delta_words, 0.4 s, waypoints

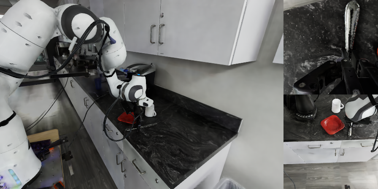R -11 529 769, 0 100 0, -36 0 93, 12. Camera 545, 1 37 93, 100 -2 0

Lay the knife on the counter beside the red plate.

R left 1 up 1 near 1 tipaway 0 open 22
